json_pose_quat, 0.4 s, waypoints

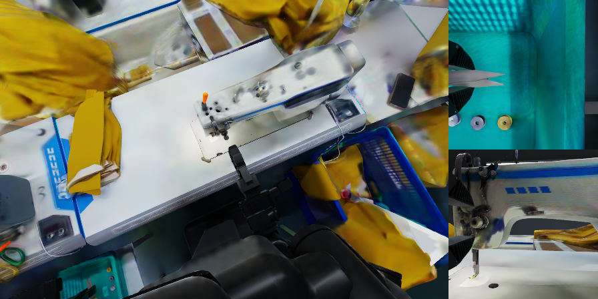R 305 -190 123, 100 0 0, 0 0 -100, 37. L 23 636 -243, 0 1 -100, -5 -100 -1, 20. Camera 204 -117 699, 19 -8 -98, -40 -92 0
{"right": {"position": [0.305, -0.190, 0.123], "rotation": [0.499, -0.501, 0.500, -0.501], "gripper": 0.037}, "left": {"position": [0.023, 0.636, -0.243], "rotation": [0.003, -1.000, 0.026, -0.001], "gripper": 0.020}}

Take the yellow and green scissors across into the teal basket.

{"right": {"position": [0.317, -0.188, 0.121], "rotation": [0.498, -0.505, 0.495, -0.502], "gripper": 0.032}, "left": {"position": [0.022, 0.636, -0.255], "rotation": [0.003, -1.000, 0.024, -0.001], "gripper": 0.000}}
